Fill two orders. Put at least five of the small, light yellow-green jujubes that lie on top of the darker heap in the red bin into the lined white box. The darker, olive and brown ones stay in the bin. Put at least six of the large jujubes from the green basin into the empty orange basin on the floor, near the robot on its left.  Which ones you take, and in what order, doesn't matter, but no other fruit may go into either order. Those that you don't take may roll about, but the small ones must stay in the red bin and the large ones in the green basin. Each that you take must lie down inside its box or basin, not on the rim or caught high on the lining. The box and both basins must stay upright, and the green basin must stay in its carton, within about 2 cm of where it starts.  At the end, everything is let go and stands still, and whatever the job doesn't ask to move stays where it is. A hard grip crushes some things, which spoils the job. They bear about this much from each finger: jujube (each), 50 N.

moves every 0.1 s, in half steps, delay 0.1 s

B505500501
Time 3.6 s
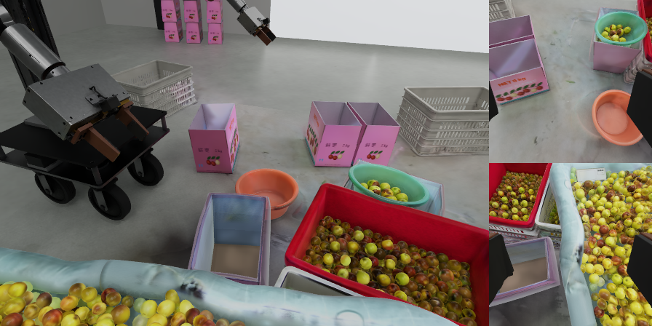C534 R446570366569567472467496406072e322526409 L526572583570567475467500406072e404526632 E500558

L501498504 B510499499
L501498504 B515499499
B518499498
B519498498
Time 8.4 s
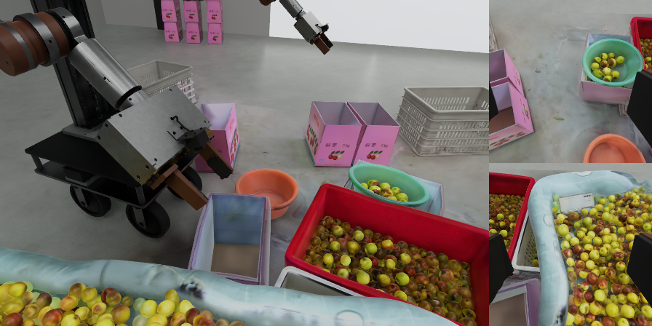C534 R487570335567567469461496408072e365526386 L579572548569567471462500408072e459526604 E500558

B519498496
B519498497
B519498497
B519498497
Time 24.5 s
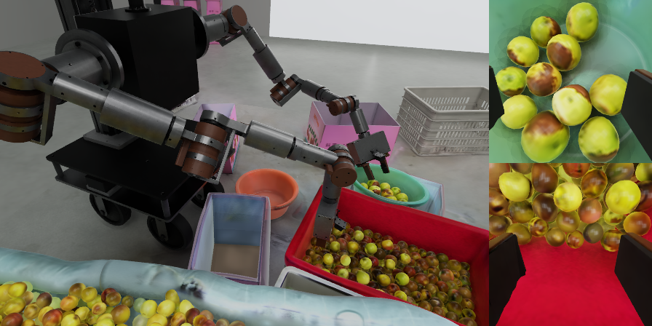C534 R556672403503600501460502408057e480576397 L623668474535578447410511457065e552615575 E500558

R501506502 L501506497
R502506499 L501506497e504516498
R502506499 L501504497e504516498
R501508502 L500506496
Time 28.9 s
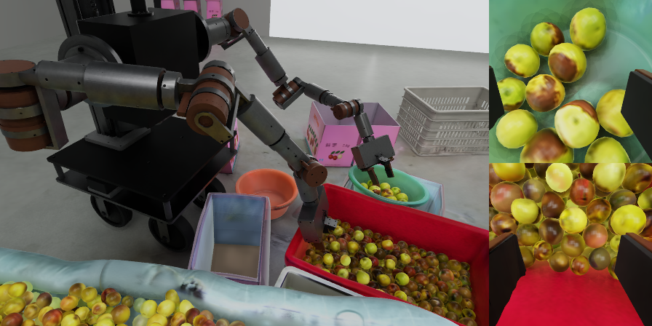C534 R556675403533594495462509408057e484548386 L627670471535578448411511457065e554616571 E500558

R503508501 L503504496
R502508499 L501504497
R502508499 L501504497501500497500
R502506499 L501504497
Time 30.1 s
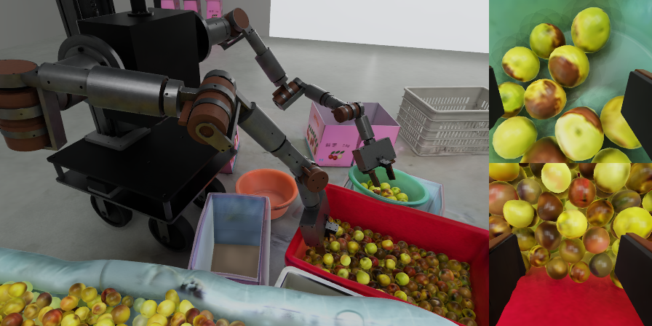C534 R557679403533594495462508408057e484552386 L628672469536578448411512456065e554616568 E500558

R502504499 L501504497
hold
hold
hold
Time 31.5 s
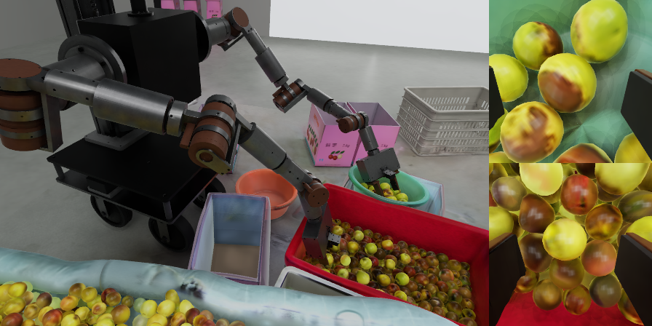C534 R561689401534594494461508408057e484565386 L632680463536578448411512457065e554614559 E500558

R503514501 L503508492
R503512501 L502508495
R502512499 L502508495
R502512499 L502508495
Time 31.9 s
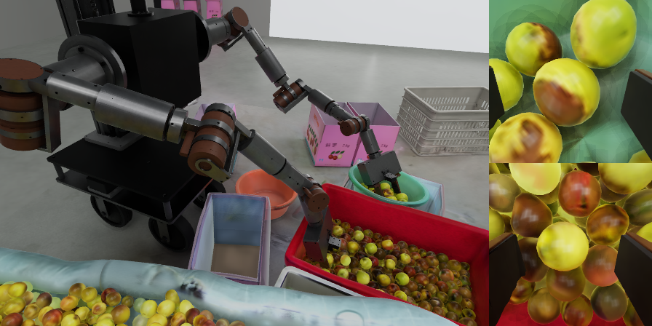C534 R561692400534594494461508408057e484569386 L632682461536577448411512457065e554613556 E500558

R503512501 L504508494
R503512501 L505510496
R504510500 L504508494
R503506501501500502495 L501504497501502502495
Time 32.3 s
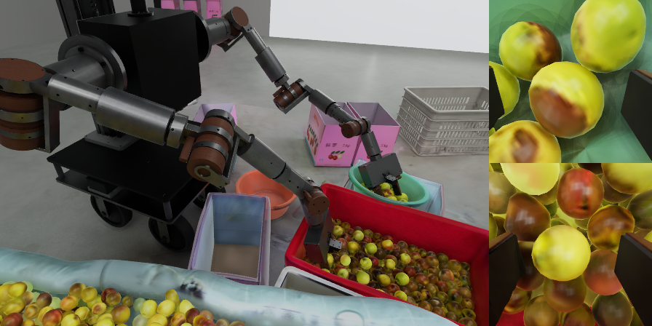C534 R562694400534594494461508408057e483572386 L633684460536578448411512457065e554612553 E500558

R498504501500500500495 L499502498501502502495
R498502501500500500491 L502500499500500500491
R500500500500500500491 L500502500500500500495
R502500499500500500491 L500502500500500500491
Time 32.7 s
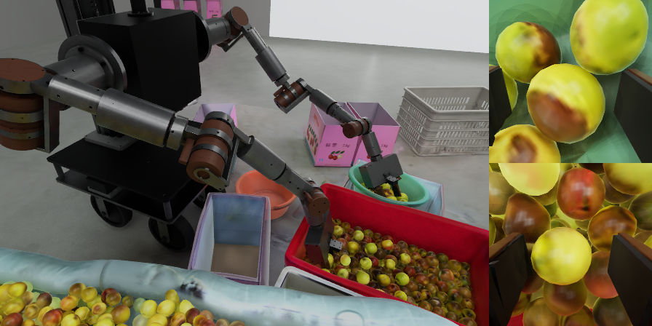C534 R562695400533594494461508408047e483573386 L633684460535578448410511457056e555611552 E500558

R500500500500500500491 L500500500500500500495
R500502500502500499491 L500500500500500500491
R500502500500500500491 L500502500500500500491
R501500502500500500491 L500502500500500500491
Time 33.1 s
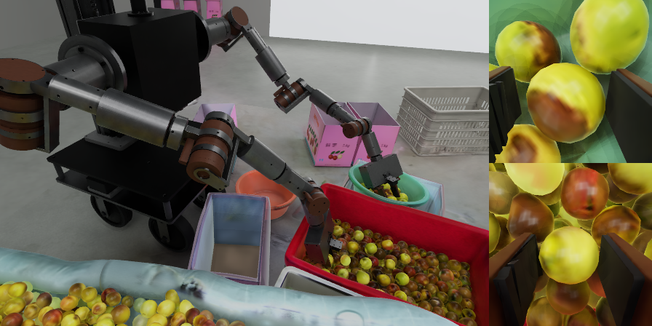C534 R562695401534594495461509408035e483573386 L633684460535578448410512457045e555611552 E500558

R500500500500500500491 L500500500500500500491
R499502498500500500495 L500500500500500500491
R500502500500500500495 L500502500500500500495
R500500500500500500495 L500502500500500500495
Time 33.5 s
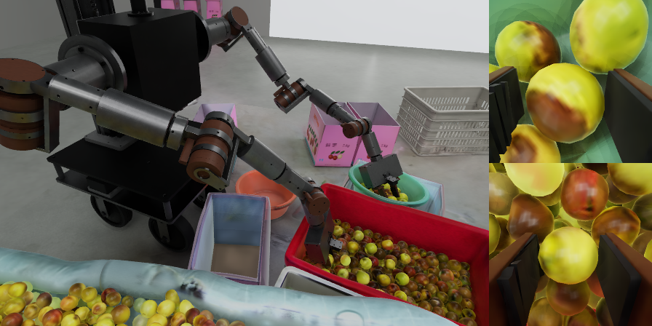C534 R563695401534594495461509408034e483573387 L633684460535578448410511457043e555611552 E500558

R499488503500500500505 L501488502500500500495
R502476499 L502476504500500500505
R502472499 L504474503
R500474500 L505474502
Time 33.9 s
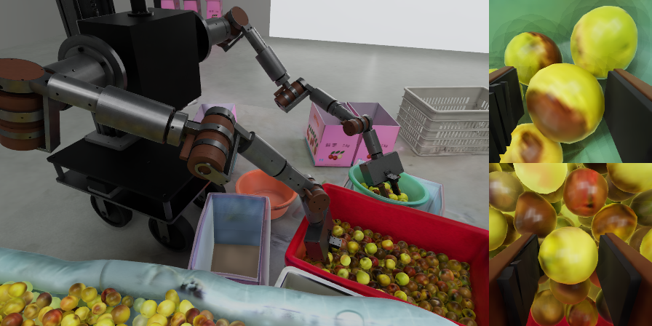C534 R562692401533594495462509408034e484570386 L633681460535578448410511458043e555611554 E500558

R500474500 L505474502
R502472499e505474487 L504474503
R502472499e502474486 L504472503
R502472499 L505472502
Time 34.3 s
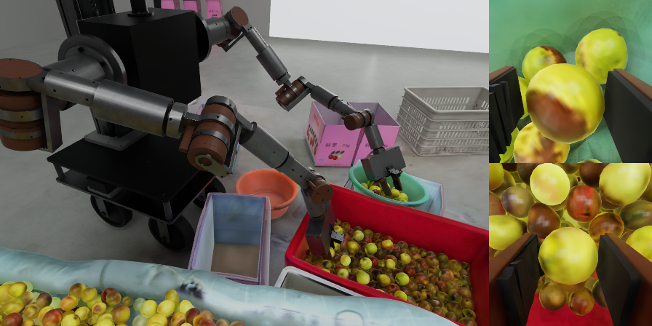C534 R562686401534594495462508408034e484564385 L634676461534578448410512458043e556610556 E500558

R502472499 L505474502
R502472499 L504474503
R502484499 L503486501
hold
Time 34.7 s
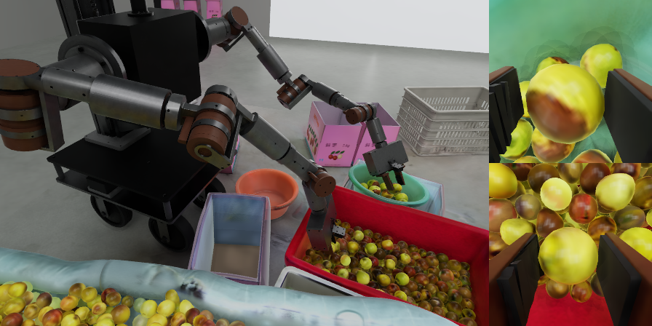C534 R562680401534594495462508408034e485559384 L635670461535578448410512458043e558609557 E500558

hold
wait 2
R493492499501498502500 L490496507502502499500
R488482497 L482492513503504501500
R488478494499498503500 L481490516503504501500
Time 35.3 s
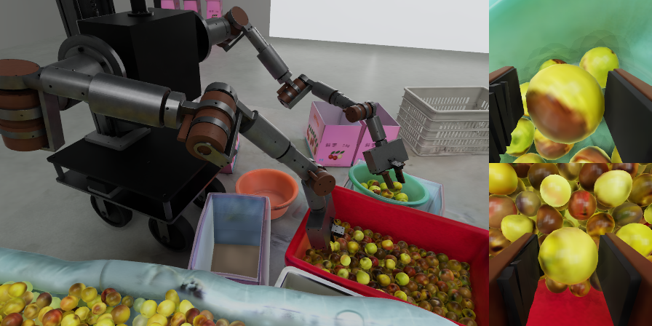C534 R561679401533594495462508408034e485557383 L634668462534578448410512459043e558609559 E500558

R489478496 L481490516504504500500
R489478496499498503500 L481492516
R488478494 L481492516503504501500
R491478495499498503500 L481492516504506500500
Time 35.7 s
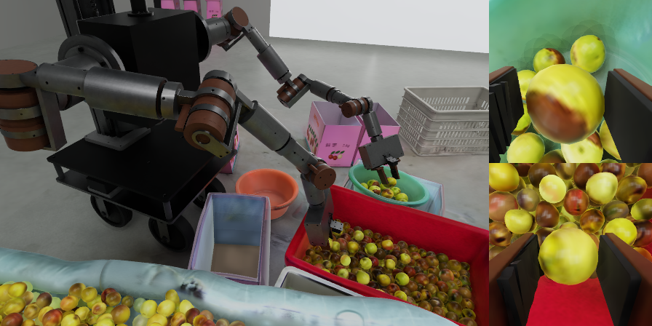C534 R558674400531595495463507407034e485550382 L629666465532580449409512461043e558611564 E500558

R488480494 L480490514504504500500
R489478496499498503500 L479490517503504501500
R487478495 L481492516503504501500
R487478495499498503500 L481492516504504500500
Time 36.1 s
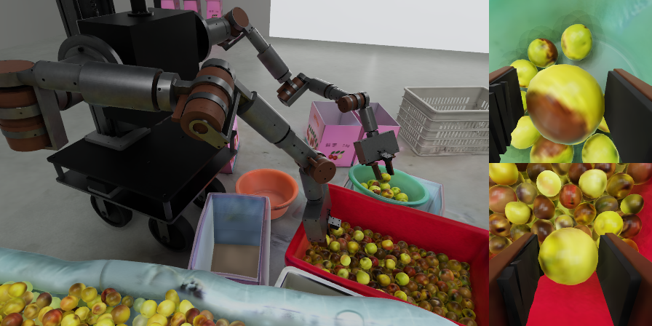C534 R555670399529596495465505407034e484545381 L625664468530581450407513465043e558611568 E500558

R487480495 L480490514504504500500
R489480496501498502500 L480490514503504501500
R487480495499498503500 L481490516503504501500
R487480495499498503500 L481492516504504500500
